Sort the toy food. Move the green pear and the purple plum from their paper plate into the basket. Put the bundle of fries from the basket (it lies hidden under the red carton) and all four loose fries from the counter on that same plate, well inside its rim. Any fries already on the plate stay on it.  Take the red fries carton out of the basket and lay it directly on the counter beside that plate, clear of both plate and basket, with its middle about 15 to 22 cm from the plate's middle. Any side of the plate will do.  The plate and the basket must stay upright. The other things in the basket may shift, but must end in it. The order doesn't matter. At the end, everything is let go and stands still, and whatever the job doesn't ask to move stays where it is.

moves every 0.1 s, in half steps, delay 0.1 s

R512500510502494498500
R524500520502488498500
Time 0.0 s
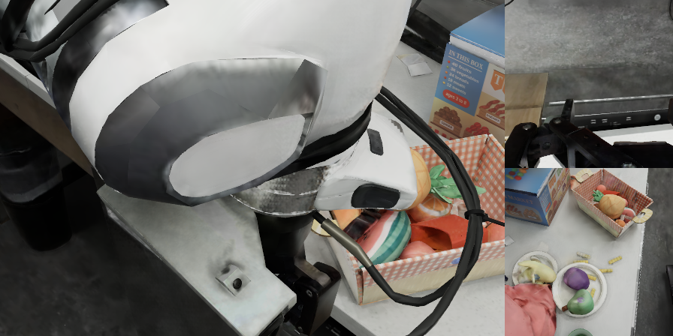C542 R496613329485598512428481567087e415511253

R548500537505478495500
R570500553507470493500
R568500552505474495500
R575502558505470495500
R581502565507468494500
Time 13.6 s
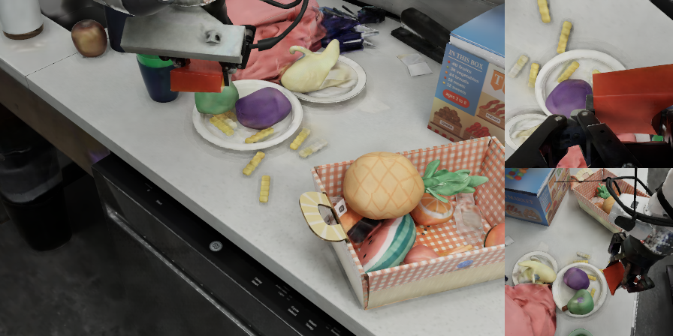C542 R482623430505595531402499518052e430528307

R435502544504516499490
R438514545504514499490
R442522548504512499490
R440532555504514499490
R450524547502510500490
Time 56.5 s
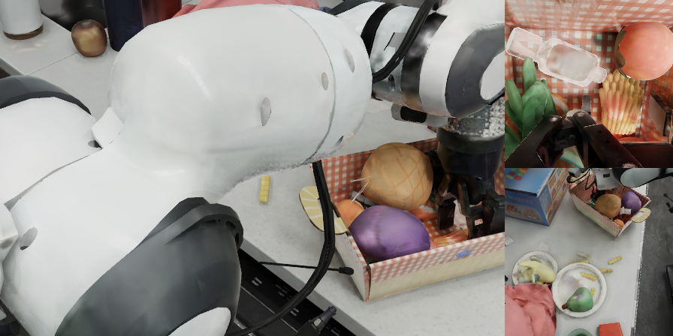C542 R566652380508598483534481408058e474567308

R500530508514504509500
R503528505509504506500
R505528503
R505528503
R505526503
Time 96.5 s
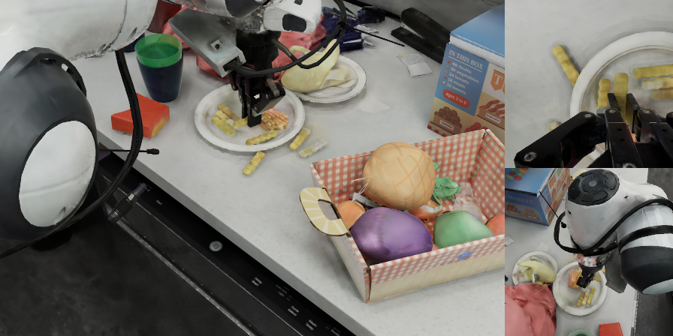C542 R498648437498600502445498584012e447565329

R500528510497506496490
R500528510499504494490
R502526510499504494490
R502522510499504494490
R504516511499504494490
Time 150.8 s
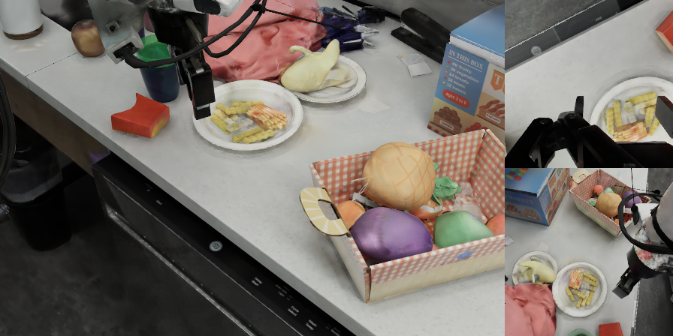C542 R479628422506599513463490593074e430528308

R500480457501494494500
R501482463500494492500
R503484475500496492500
R504486481500496492506
R505488485501496494506
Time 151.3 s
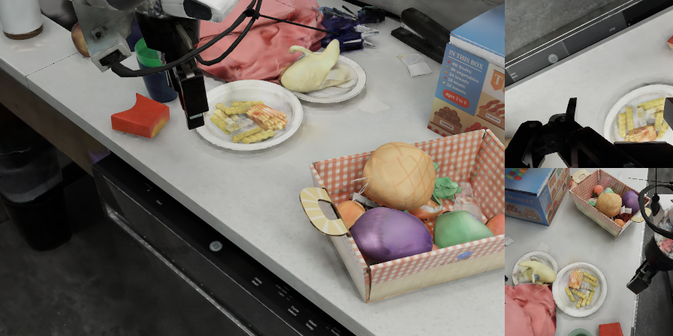C542 R477625414505599513463490592082e428523301

R505490487501496494500
R505488487501496494500
R506488489501496494500
R509488492500496492500
R510490498500496492500
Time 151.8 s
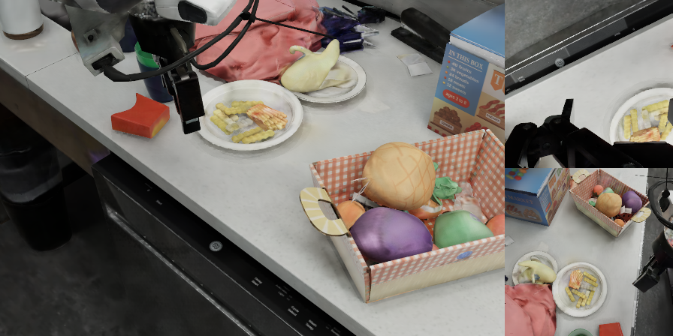C542 R476624410505599513463489592087e427521298

R511494504500496492500
R511496506499496494500
R512496508499496494500
R510496508499496494500
R508496509
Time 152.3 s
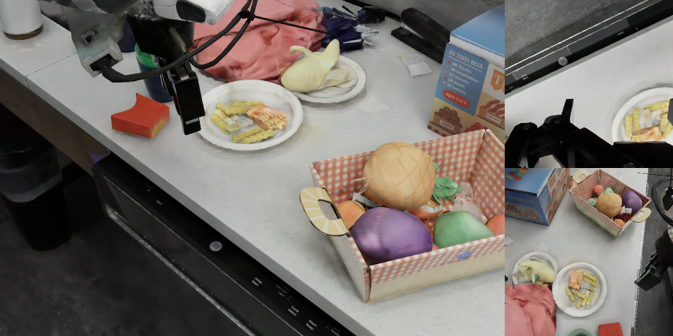C542 R476623409507599513462490592087e427520297

R506498509
R504498507
R504500507
R503502505
R503504504
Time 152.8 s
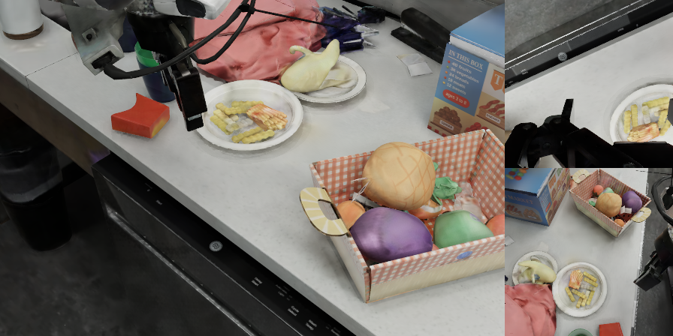C542 R477623410508599514461491592087e426520297

R502504502
R500504502
hold
hold
hold
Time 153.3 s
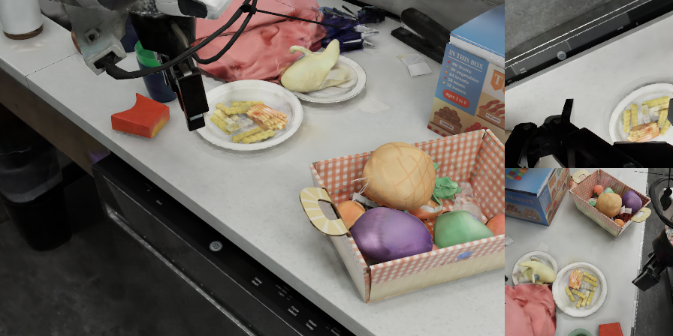C542 R477623411509599513461491592087e427521298

hold
hold
R497500496
hold
hold
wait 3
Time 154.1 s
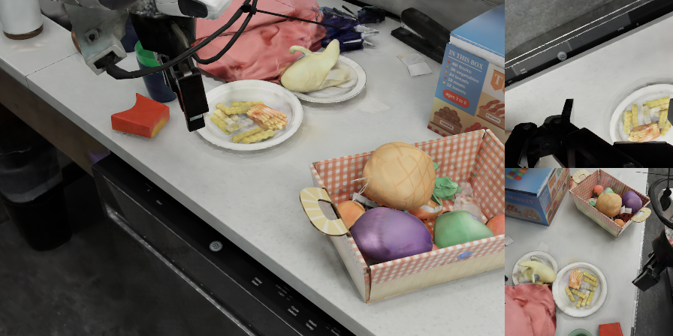C542 R477623411508599513461491592087e427521298

hold
hold
hold
hold
hold
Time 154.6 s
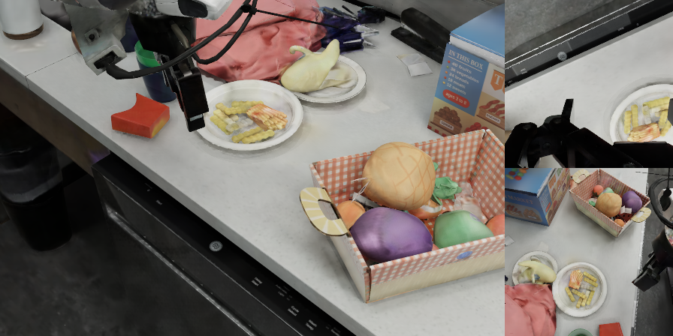C542 R477623411508599513461491592087e427521298

hold
hold
hold
hold
hold
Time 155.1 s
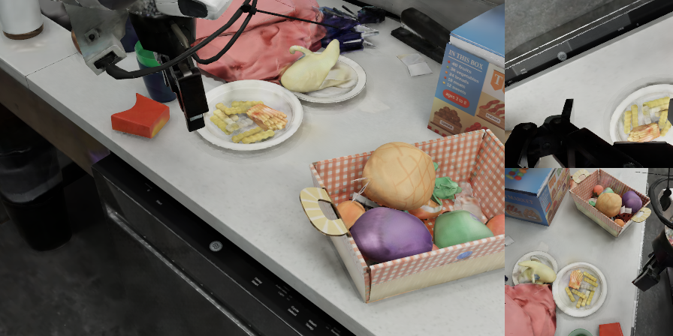C542 R477623411508599513461491592087e427521298

done
